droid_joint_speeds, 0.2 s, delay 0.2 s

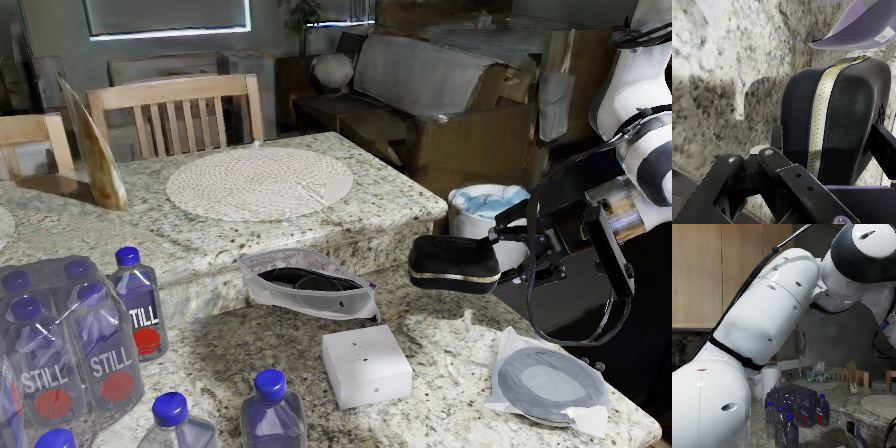R joints -18 37 -19 -122 86 110 -64, 526 -148 100, 51 68 -53, 33 42 85, 66. Camera 24 405 541, 77 -43 -47, -48 -88 0

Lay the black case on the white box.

[0.02, -0.05, -0.01, -0.07, -0.06, -0.02, -0.07, 0.43]
